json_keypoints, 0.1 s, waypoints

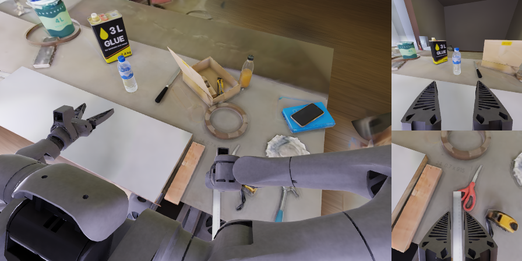R 306 -141 29, 26 8 -96, 32 -95 1, 43. L 363 432 145, 92 17 -36, 18 -98 0, 119. Camera 1 -173 836, 51 21 -83, 40 -92 1
{"right": {"points": [274.3, -151.2, 144.5, 296.0, -111.7, 29.0, 315.9, -171.0, 29.4]}, "left": {"points": [253.0, 412.2, 188.3, 375.6, 363.9, 145.1, 350.5, 500.7, 144.8]}}

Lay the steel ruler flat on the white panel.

{"right": {"points": [272.8, -151.9, 134.6, 294.1, -112.3, 19.0, 314.1, -171.9, 19.4]}, "left": {"points": [252.7, 412.2, 188.3, 375.3, 363.7, 145.2, 350.3, 500.4, 144.5]}}
